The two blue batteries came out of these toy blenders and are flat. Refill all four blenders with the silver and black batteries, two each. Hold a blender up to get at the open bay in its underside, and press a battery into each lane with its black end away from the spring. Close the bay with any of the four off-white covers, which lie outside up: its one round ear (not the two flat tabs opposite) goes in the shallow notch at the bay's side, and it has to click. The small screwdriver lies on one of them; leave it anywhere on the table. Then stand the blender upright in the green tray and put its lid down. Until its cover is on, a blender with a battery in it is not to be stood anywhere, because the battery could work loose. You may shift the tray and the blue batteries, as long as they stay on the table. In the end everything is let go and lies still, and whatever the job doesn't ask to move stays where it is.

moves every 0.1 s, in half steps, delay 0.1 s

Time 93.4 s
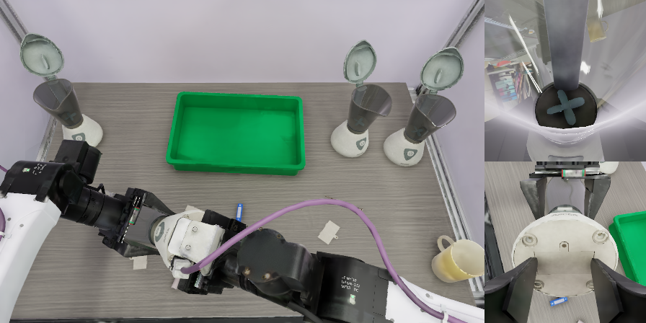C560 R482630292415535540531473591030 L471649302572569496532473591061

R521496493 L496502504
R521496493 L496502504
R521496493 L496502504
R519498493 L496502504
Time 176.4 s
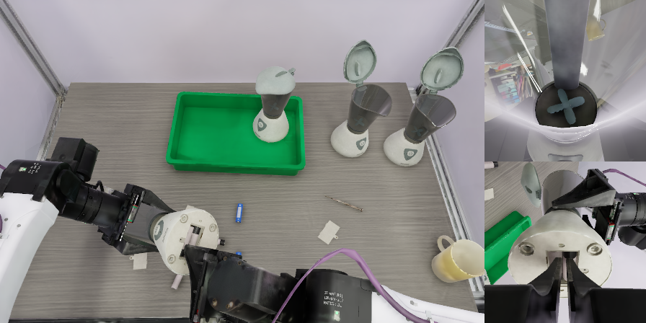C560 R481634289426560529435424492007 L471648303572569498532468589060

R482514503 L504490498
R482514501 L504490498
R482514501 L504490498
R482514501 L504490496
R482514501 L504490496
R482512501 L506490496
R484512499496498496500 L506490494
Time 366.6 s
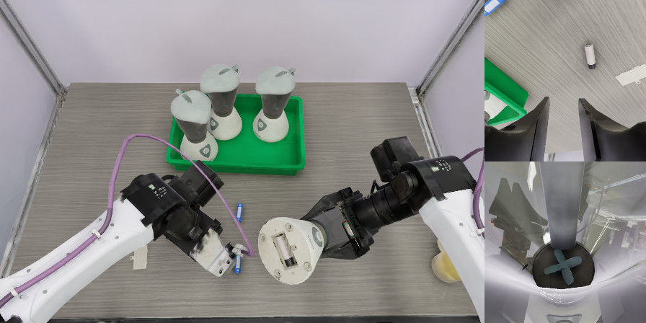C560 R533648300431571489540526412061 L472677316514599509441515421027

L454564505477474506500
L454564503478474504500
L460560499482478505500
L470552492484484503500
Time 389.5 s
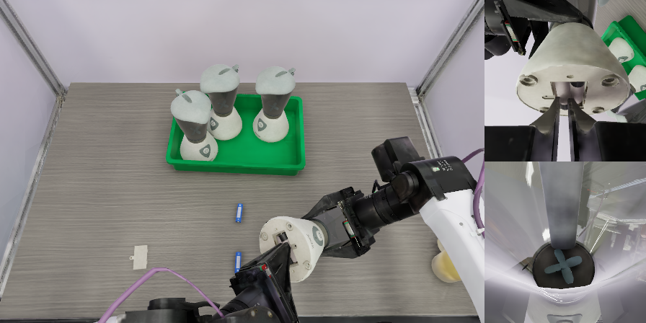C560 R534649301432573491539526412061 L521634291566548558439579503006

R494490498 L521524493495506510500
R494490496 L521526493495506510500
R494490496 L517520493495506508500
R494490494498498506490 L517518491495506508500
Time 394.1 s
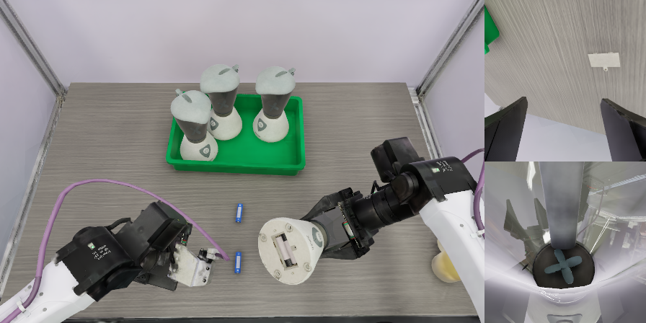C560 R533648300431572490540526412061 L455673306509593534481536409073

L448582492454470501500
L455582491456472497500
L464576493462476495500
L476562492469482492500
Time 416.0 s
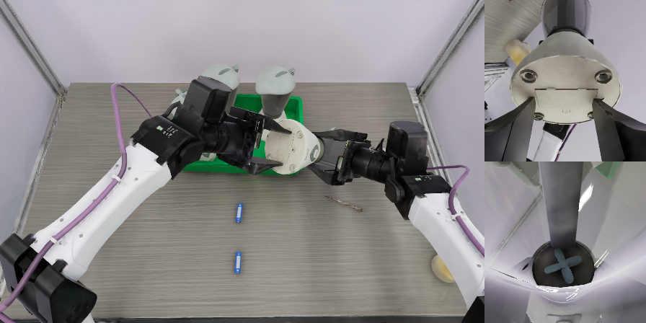C560 R538651350429543556481565426060 L523637343572561533521434572056

R496498496 L502500496500500498508
R496498496 L498504494
R496496496 L498504494
R496496496 L498504494
R496498498 L491500491
R496498498 L485494489
R496498498 L479490486
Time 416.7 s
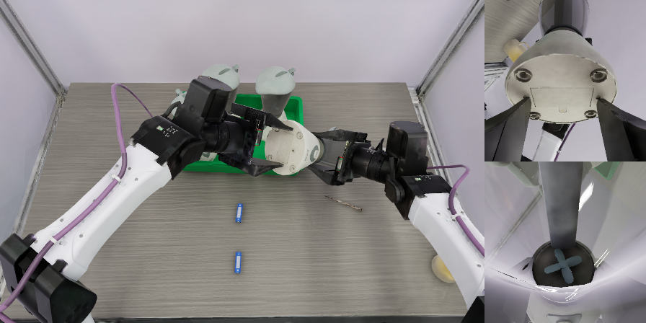C560 R538651350429543556482565426060 L523637343573559534521434572065

R496496498 L473486484
R496498498 L473486484
L473488486
L475490488498500502463
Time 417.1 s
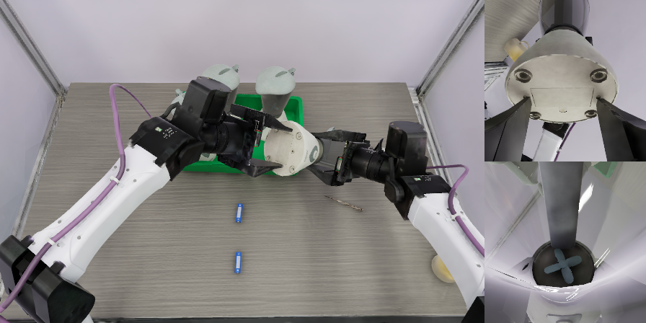C560 R537651350428542555483565426060 L523636342573559534521434572065

L475490490498500502463
L476488492500500500472
R500504496504498496490 L480482503504498498494
R500504496504498496490 L480480505506496498500
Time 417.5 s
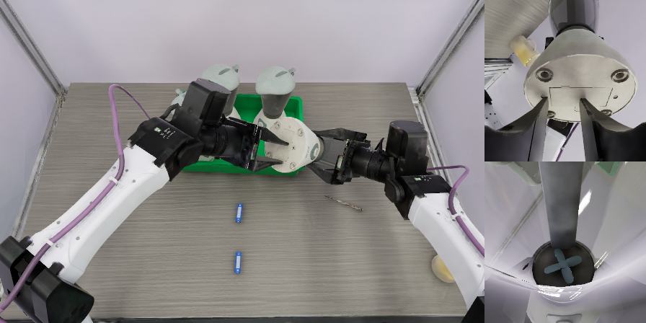C560 R537650350428542555480563425060 L522638340573562530523436574030

R500504496504498496490 L484480503506498498500
R500504496 L486480501506498498500
R502506498 L494486506506498498500
R510506503 L502502506
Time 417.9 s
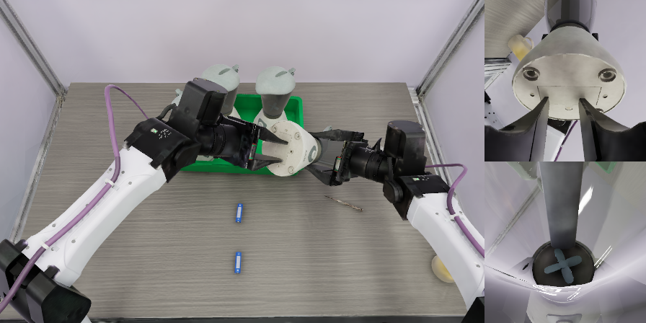C560 R535650349426541553485567427060 L521634341574559533521433571028

R515506509496508500490 L514522507
R515506509494510500490 L523536510496500506500
R514506507494508500490 L529546512494500506500
R512506507494508500490 L535556518491498507500
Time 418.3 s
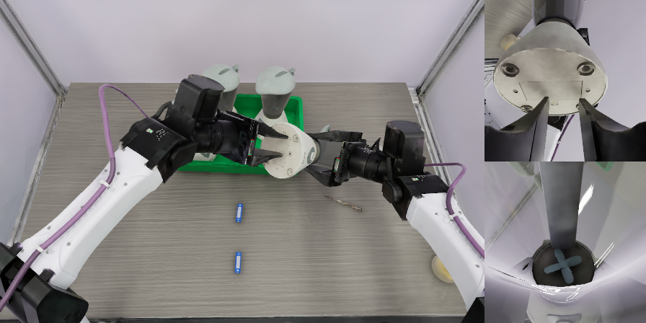C560 R535650349426541553485567427060 L522632342575556535519430569028

R510506507496508500490 L535558515489498507500
R508506505496506500490 L529554512489498509500
L524548506489498509500
R496500498 L518544503489498509500
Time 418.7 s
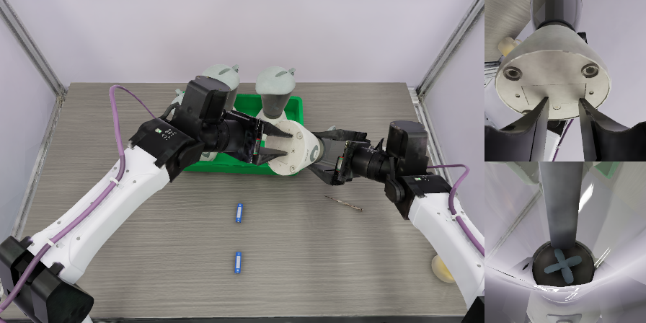C560 R538651350428542556482566427060 L524634343575556536519430569028

R496500496 L502532496489500509500
R496500496 L487520489489500509500
R496500496 L475512484489500509500
R496500496 L463504479489500509500
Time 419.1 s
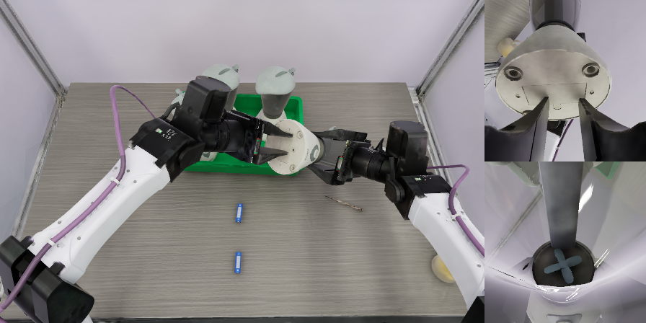C560 R538651350429542556482565426060 L524634343575556536519431569028

R496500496 L460496473489502507536
R496500496 L458492473491502507536
R496500498 L470504476491502507527
R496500498 L485520479489504509500
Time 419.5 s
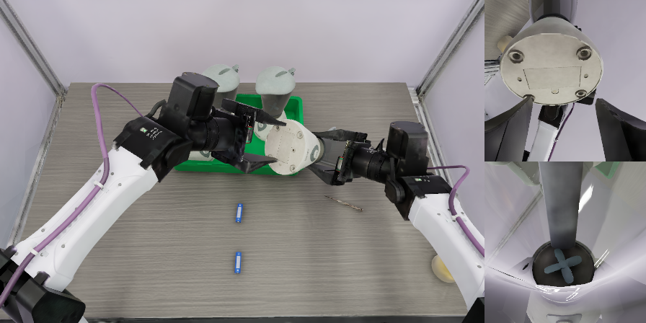C560 R538651350428542555481565426060 L518629342574555537518430569064

R496500498 L495530482487504509500
L497536486487504509500
L497534488487504509500
L497534488487504509500
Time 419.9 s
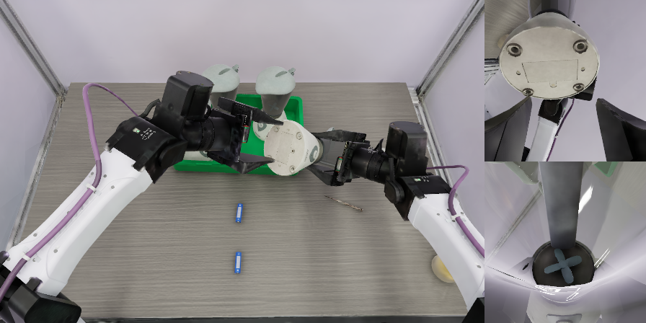C560 R537651350428542555482565426060 L518629341574556537518430569064

L499532490487504507500
L500526494492502505500
L502520498494502504500
L502516502
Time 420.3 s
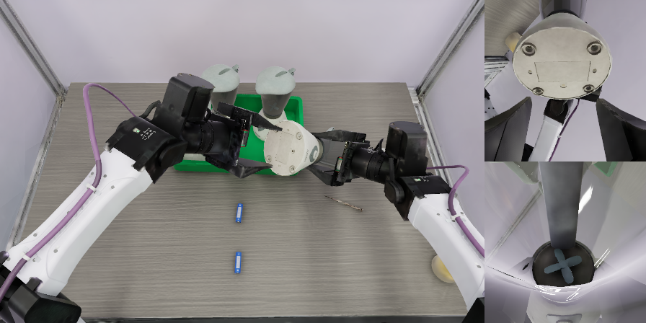C560 R537651350428542555482565426060 L517631339574559534521433571064

L504514504
L504512504
L502504504
hold
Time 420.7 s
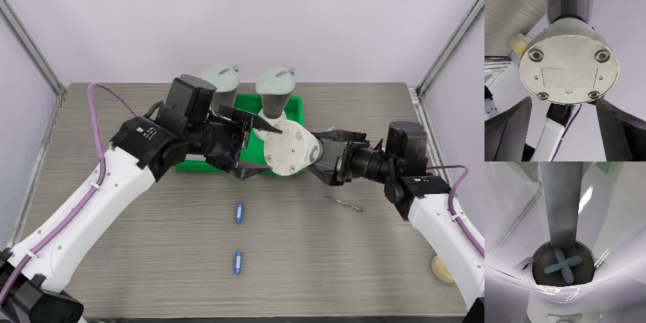C560 R537651350428542555482565426060 L518633339573560532522435572064

L500496500
L500496500
L500496500
L500496500
hold
hold
L500496502
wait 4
R497496514506502496490 L495482490506500500500
R494492526512502495490 L490468477510502503500
R487484547525506488490 L497448458524506506460
R483480567535508482490 L502428438533510508460
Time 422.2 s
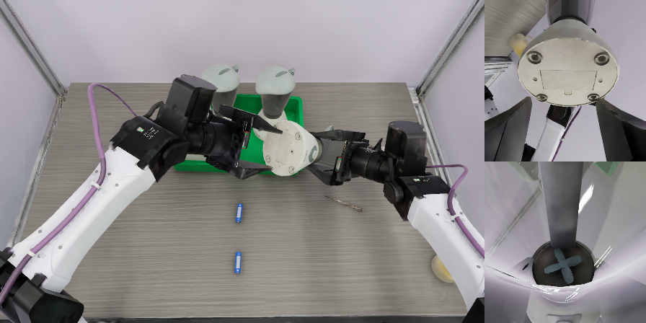C560 R536650350427541555484568429060 L517632339573560533523433571054

R489482569531512484490 L502432442533508508460
R490472580539514481490 L508428436537510509474
R490462586546518477490 L508428442543508509478
R484458591552518472490 L508426442549508511492
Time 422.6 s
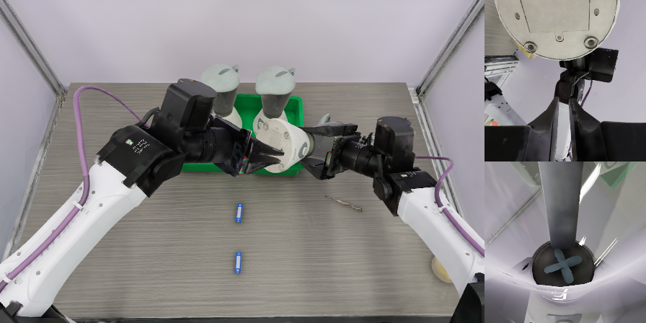C560 R533651356431539561489577437060 L520624330574557537529424558000

R481460595556520470490 L506416440555510510500
R484468591556522468490 L498410448559508510500
R486472589555524466490 L491410457561506510500
R486474585555526464490 L482418473561504510500
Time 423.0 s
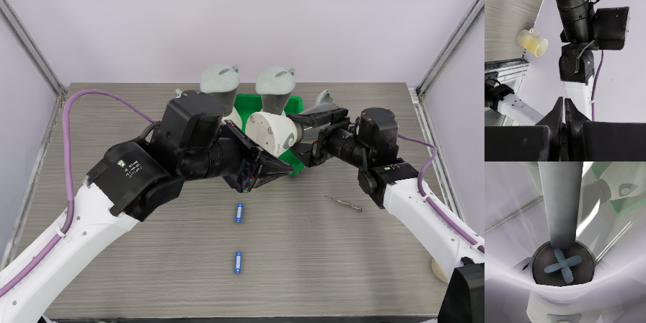C560 R527652364438536570499589454060 L522616320575551543537415537000

R486470581555526462490 L477428484561502512500
R487470577555528462490 L465442508561500514500
R489470573553528460490 L460452523563500516500
R491472570551528457490 L451468547561500520500
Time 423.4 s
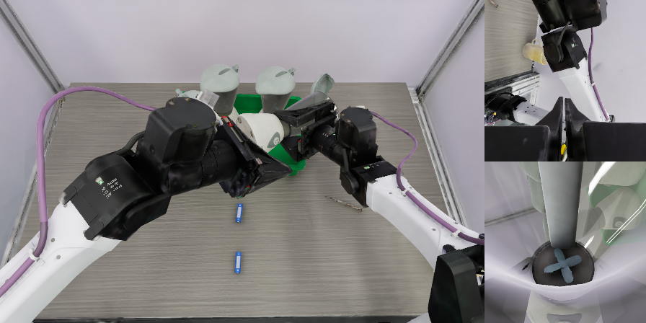C560 R522655370447533578515594471060 L519610318573544552544411513000

R491472566549526457490 L443488564557500522500
R496470560547526459490 L438506582550498526500
R498470556545524459490 L438516584544498525500
R502464550540524467490 L455510563537502521500
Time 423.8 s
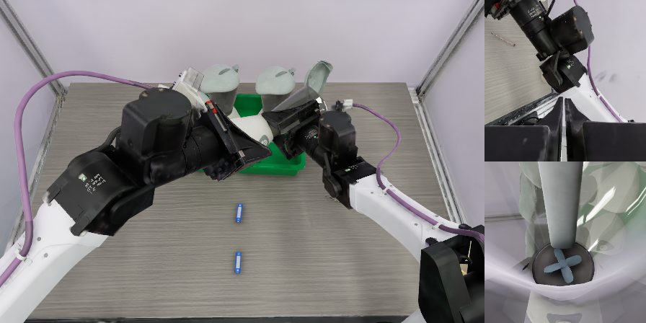C560 R518659373456531584535592484060 L510612328568540562554416495000

R503464548538522469490 L460510559535506518500
R503462546536522468490 L460512559533506516500
R503462546534520472490 L460512561531506516500
R501462542532520470490 L457516565531506516500
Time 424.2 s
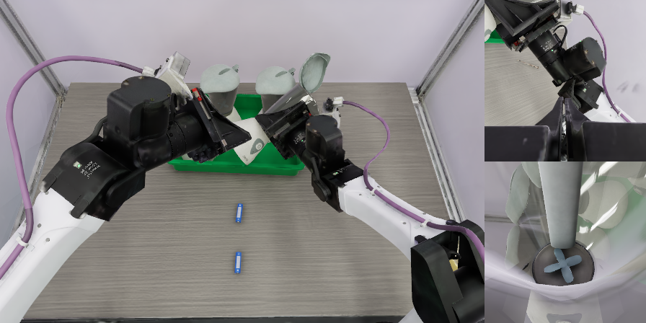C560 R516662374462530588550586492060 L502615338565538566561423484000

R499462542532518470490 L459514567531508516500
R501460540532518472490 L465520566529508516500
R499462540532518468490 L463524572529508518500
R499464538532518466490 L463526572533508518500
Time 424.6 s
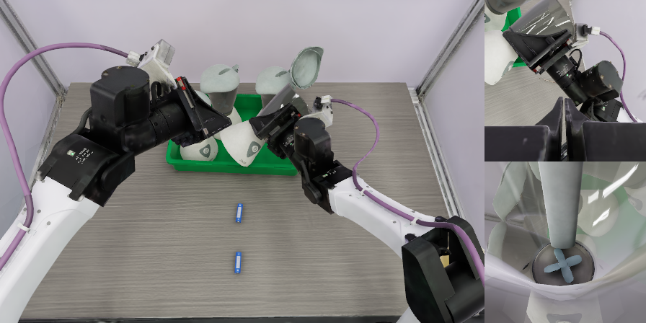C560 R514663375466528590563578499060 L495618347563535570567430475000

R501460538530518470490 L467518564531508516500
R499460538530516468490 L465518570535508516500
R501460538531516464490 L467512576539510517500
R503456538528516472490 L476508562535510515500
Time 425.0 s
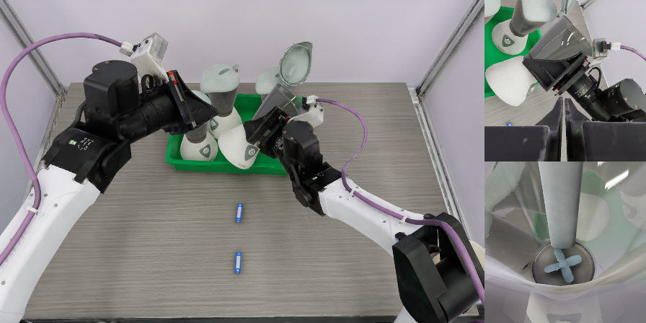C560 R511665375470527591576565505060 L488622357562530572571439464000

R501458536526516468490 L475510568537510517500
R499460536527516464490 L477510571543512517500
R497458540529516456490 L472510580549512519500
R495462540527516452490 L466516588551512522500
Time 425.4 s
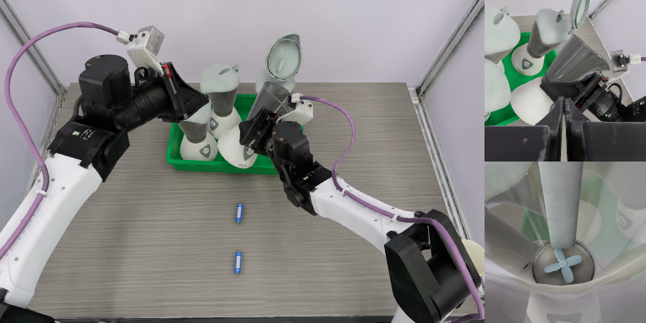C560 R509665376473525593586550511060 L483625367563523574573452453000

R499462540526516448490 L468516588553512522500
R503464542524518448490 L470514584555512522500
R507466541522520447490 L471514576553512522500
R509470539517520451490 L471512566549510521500
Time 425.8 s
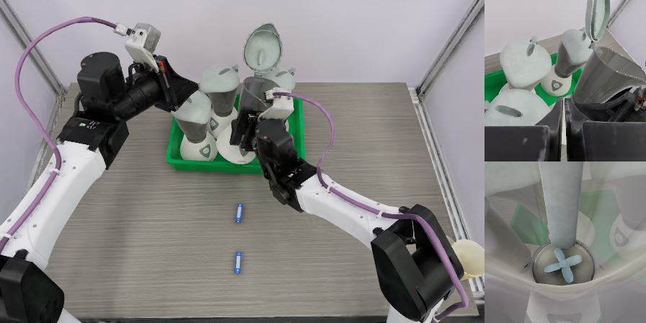C560 R505663379477522595595527517060 L477631379564514575575470441000

R512474535515520457490 L476508554543508517500
R516486531513520465490 L479508543537506515500
R520492529510520473490 L482506533529506512500
R520496525510518479490 L484508529523504512500
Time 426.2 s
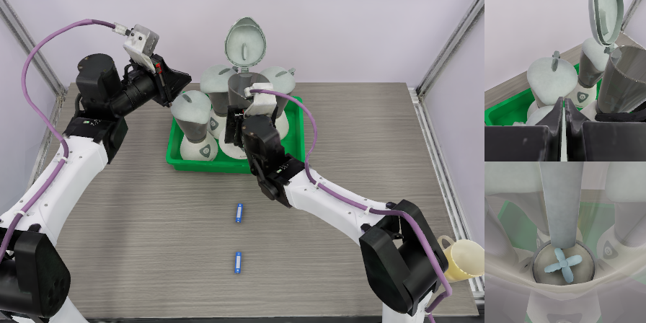C560 R504664381481522596598509517060 L473633386566506575575486435000

R518492525509518485490 L486508525519504509500
R514486523511518489490 L488510521516502507500
R512480523511518491490 L489510519514502507500
R510478525513516493490 L489512519512500505500
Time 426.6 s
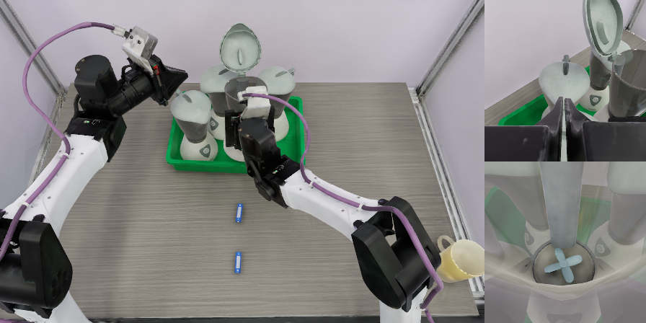C560 R504668381484524596599501517060 L471634389567503574574494433000

R510474525513516493490 L487516519510500505500
R512472525512518495490 L489518519508500505500
R512466525514518499490 L493516514
R512462523514518501490 L495512510
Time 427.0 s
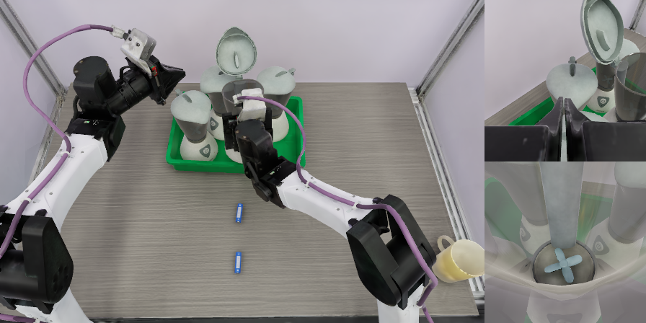C560 R504670382484525596599497517060 L470635391568501574574498432000

R512460523514516503490 L497508508
R512460523514516503490 L498508506
R512460523514516503490 L497510508
R513464521512516503490 L498508506
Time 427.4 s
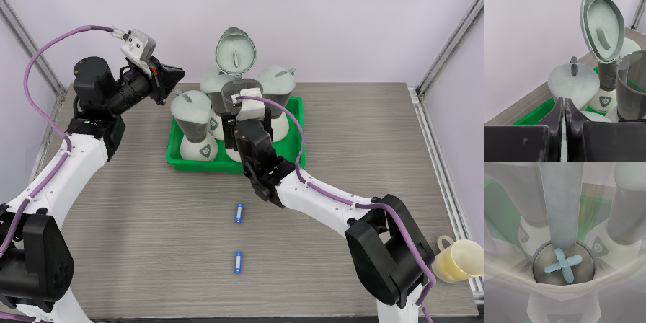C560 R504668383486523596599497515060 L470635391568501573573500432000

R513474513508514503490 L498508506
R512488507504510500490 L498504504
R508502501
R504508498
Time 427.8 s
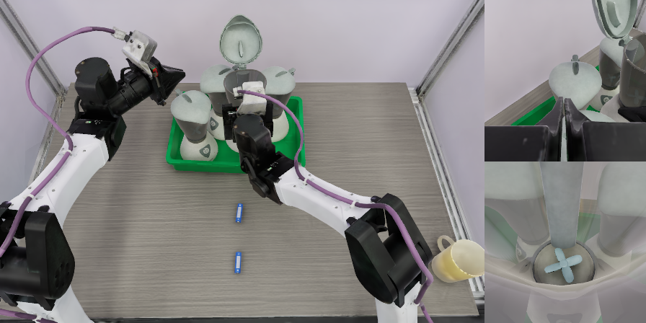C560 R505664385491518598600498509060 L470636392568501573573499432000

R500508498
R498508498
R498506498
R498506498
R498506498
R498506498
R498506498
R498506498
R498506498
R498506498
R498506498
R498506498
R500504498
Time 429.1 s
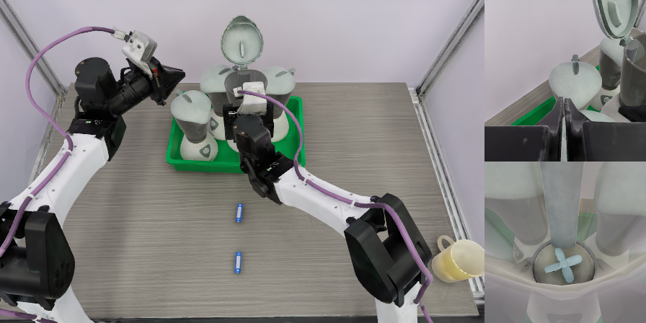C560 R505664385492519598600497509060 L470636392568501573573499432000

R500504498
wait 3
R500512500
R500522500
R500532500
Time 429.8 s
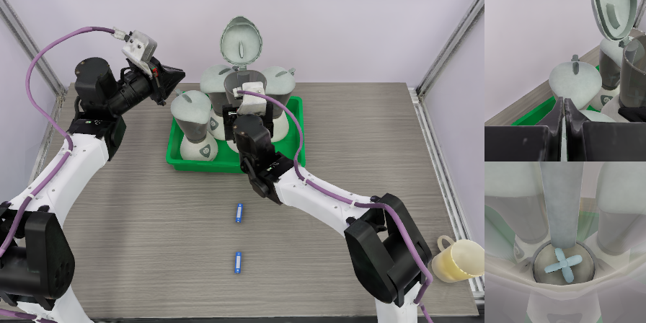C560 R505665385491519598600497509060 L470636392568501573573499432000

R500540500
R500558500
R500570500
R500572500
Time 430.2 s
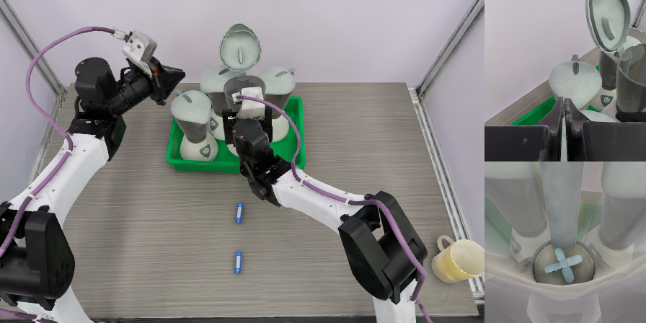C560 R505672385492521597599496509060 L470636392568501573573499432000

R500566500
R500548500506500504490 L495496516502500498500
R498530500508500507490 L490494531504500496500
R498516500508500507490 L496492558509504493500
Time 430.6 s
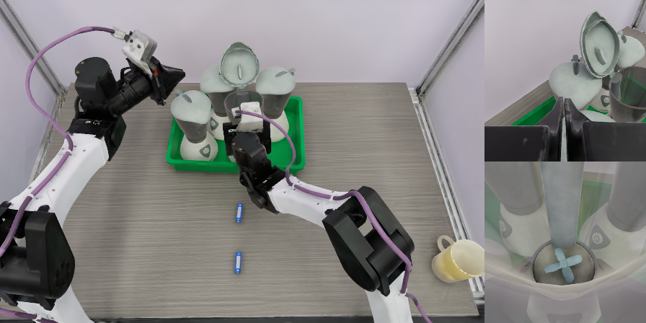C560 R505683384492522597599495510060 L469636393568501574574500432000

R498512502508500507490 L503494576513508489500
R500512500506500504490 L490486580515506487500
R502516500 L475478572517502487500
R504516498 L468470550515498489500
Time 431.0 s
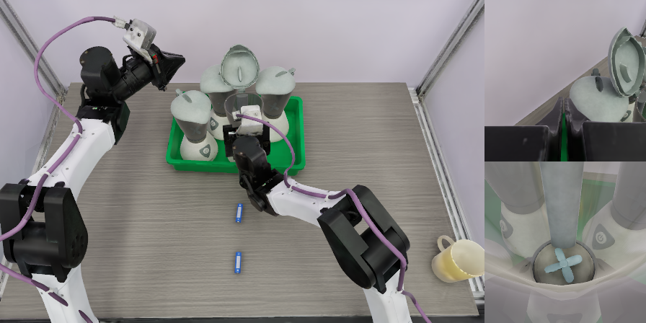C560 R505684385491520598599497510060 L467638407568494573573501432000

R504514496 L467458546517492491500
R504516496 L477460544515488493500
R504514496500500500530 L518480525506492496500
R504512496500500500530 L550508506494496498500
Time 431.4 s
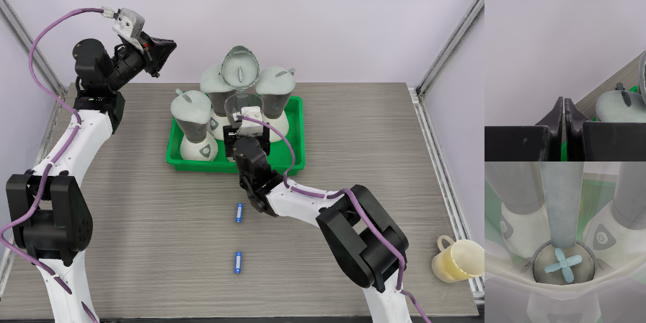C560 R505684385491519598599497510061 L463632414564487575576505436000

R504512496500500500528 L563524492488498499500
R507516482 L585532484484502503500
R510516471494500496500 L594540479482504505500
R511516465494500496500 L580540480481502507500
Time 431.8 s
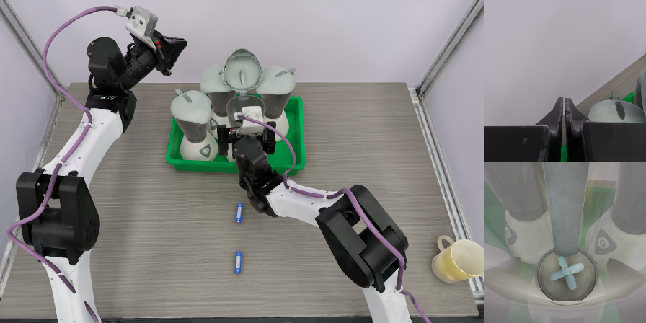C560 R505684384490517598599498510089 L473634412565490575576502435000

R511492451 L577538487483502509500
R512468443 L571534493483500509500
R514450439 L566528499487500509500
R513450459504506504500 L550520502490500505500
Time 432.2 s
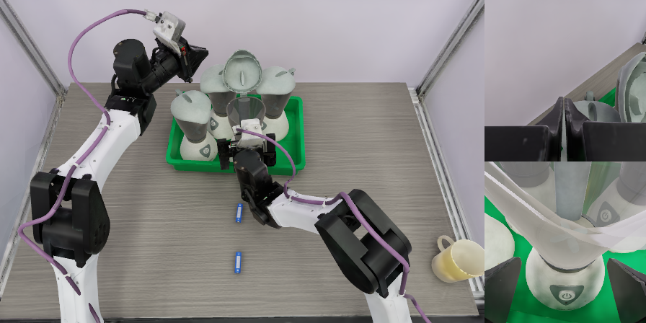C560 R505686376488520597599496513089 L484637411567496574574500433000

R516460465502508502500 L540524507492500505500
R520476467500508502500 L529524512492498503500
R525490464496508500500 L525520514494498504500
R521488463498506500500 L529516510494500504500
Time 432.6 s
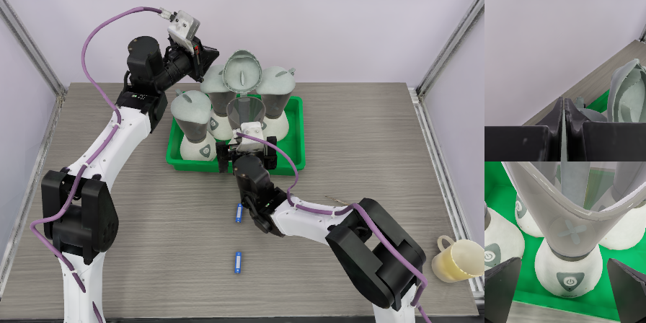C560 R505682372488518598599497513089 L488639412567499574574500433000

R518482471498506500500 L530514506
R518482473498508500500 L528510504
R518484475498508500500 L524510504
R520488475498508500500 L524512504
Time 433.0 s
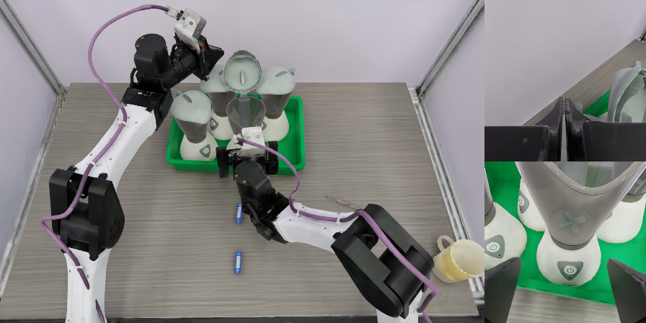C560 R505679368488517598599497512089 L491640413567500574574499433000

R520494473496506500500 L524512504
R521496479496506500500 L522512502
R519496485496506500500 L518510499
R517496491498506500500 L514508499
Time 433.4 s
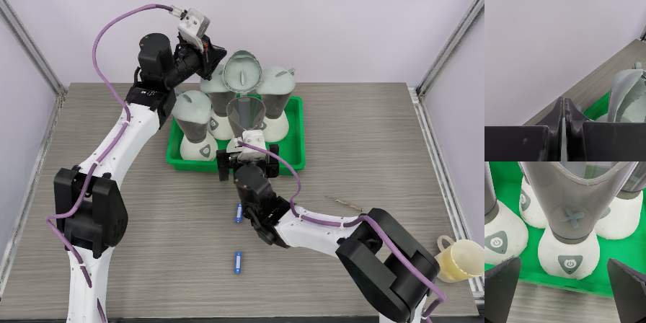C560 R505679366488517598599498512089 L492641414567501574574499433000

R517498491496506498500 L512504499
R517500491496506498500 L512504499
R517500491496506498500 L512504497
R515500493496506498500 L508506497
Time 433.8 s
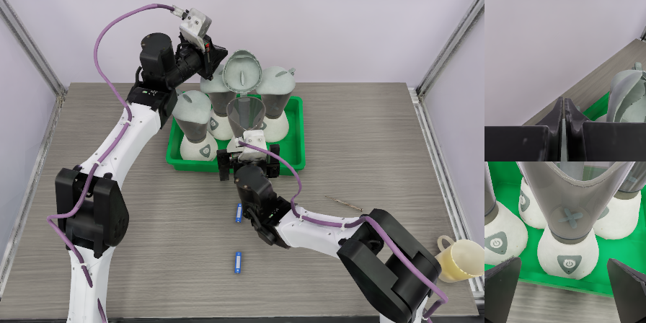C560 R506678366489517598599498511089 L493641414567501574574499433000

R510502495 L504504498
R506506496
R502508498 L498502502
R500506498
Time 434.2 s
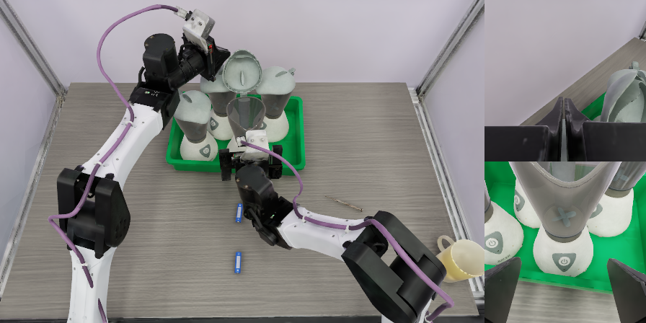C560 R507678365492518598600497509089 L494641414568501574574499432000

hold
hold
hold
L498496500
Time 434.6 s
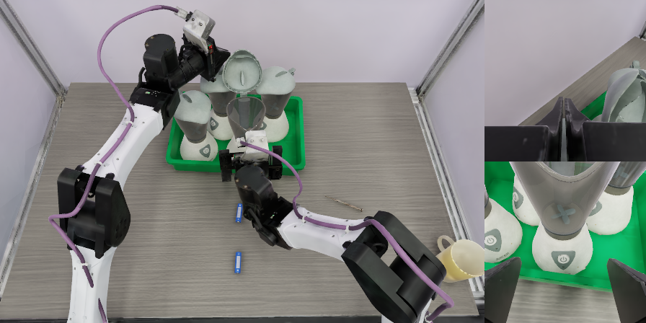C560 R507678365492519598600497509089 L494642414567502574574499433000

L498496500
L498496500
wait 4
R507488488500498500500 L501498488
R516478475498498498500 L502496476
R544480477490496495500 L503496460
R567482487484494493500 L504488446
R574496497482492493500 L508458440508500499500
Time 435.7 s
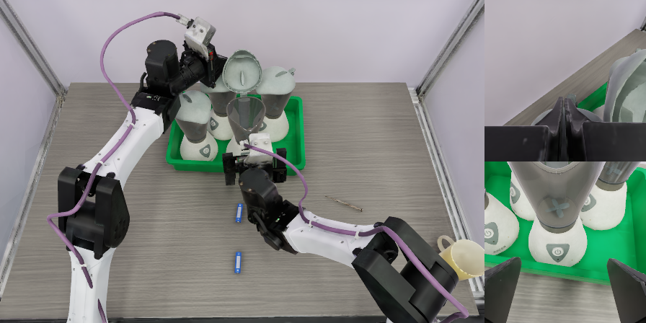C560 R511675361490521597599496511089 L493649412567507574575497433000

R588516510477494490500 L512442437512502497500
R587530514475492490500 L514444439512502497500
R581534514473490490500 L510454443512500497500
R581520512476492492500 L508460444510500497500
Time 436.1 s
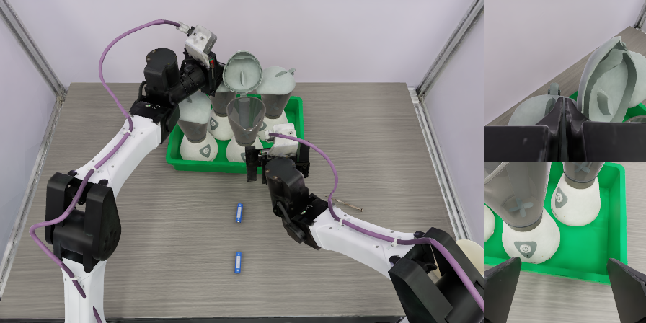C560 R526675364492530595599495510089 L495646404567506574574497433000

R581506512478494494500 L508464444510500497500
R580498510480494495500 L510462447510502497500
R582490508482494495500 L509462453510502497500
R582482508484494495500 L507462460510502497500
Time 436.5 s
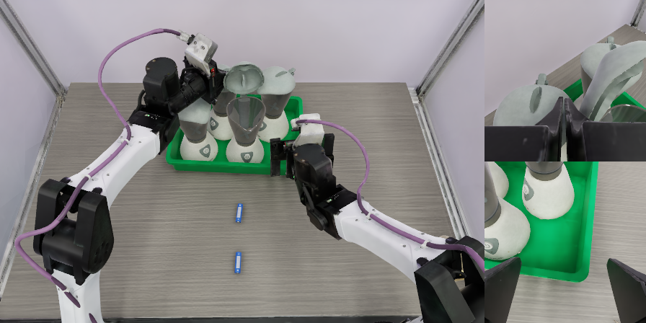C560 R539675366494537593599495509089 L496645399567506574574498433000

R580476508486496497500 L505464464508500497500
R580468506488494499500 L493462463506498498500
R578460505488494501500 L479458460
R576454505490494501500 L471452458504498498500
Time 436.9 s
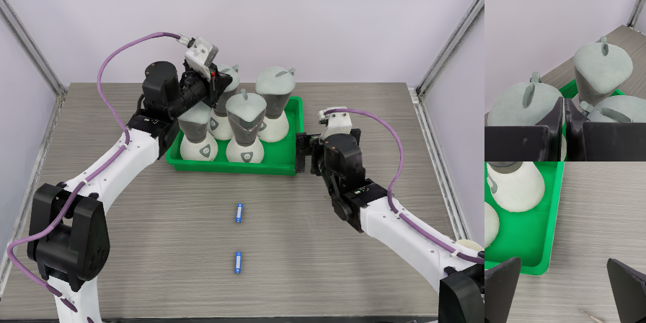C560 R554673365496544590600495507089 L496644396567505574574498433000

R574448499492492505500 L449460454498492502500
R573452489489490507500 L433472451490486503500
R567458485489488507500 L421490452483482507500
R539466491492488505500 L409508455477478508540
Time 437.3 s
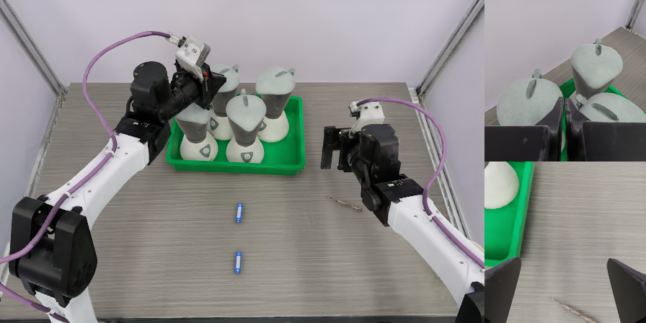C560 R568668364497549587600498505089 L490638390564506577577497436000

R510474499496486504500 L407524455473474510540
R494482504498488502500 L423534458473478508540
R489482507502490502500 L421544454471476510540
R493478512504492500500 L419546452471476510540
